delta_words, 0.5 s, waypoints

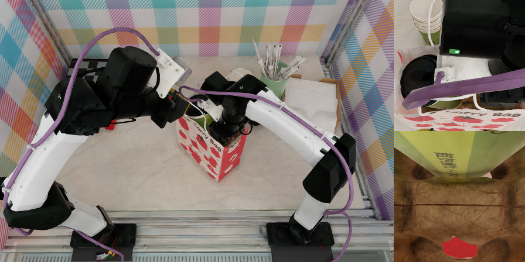R 69 744 422, -11 99 11, 72 0 69, 25. L -48 512 386, 56 63 53, 69 0 -73, 25. Camera 949, -1 86 51, 100 1 0

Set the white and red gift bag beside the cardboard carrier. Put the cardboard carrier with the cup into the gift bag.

R left 1 down 76 away 1 tipnear 1 tipright 1 open 15 L right 0 open 1
